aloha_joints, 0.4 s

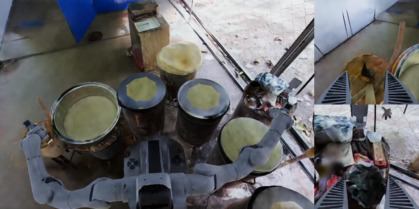R joints -47 -74 -3 -42 55 -55 -2, 484 -925 385, 49 -54 -68, -73 -68 1, 96. L joints 95 72 -35 -80 -95 55 47, 471 822 395, 45 58 -67, 75 -66 -7, 89. Camera -132 -21 1504, 56 -2 -83, -6 -100 -2
[1.656, 1.252, -0.603, -1.391, -1.665, 0.967, 0.822, 0.74, -0.826, -1.283, -0.049, -0.734, 0.963, -0.961, -0.030, 0.80]

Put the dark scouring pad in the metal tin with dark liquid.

[1.656, 1.252, -0.603, -1.391, -1.665, 0.967, 0.822, 0.75, -0.816, -1.287, -0.052, -0.737, 0.962, -0.969, -0.032, 0.62]
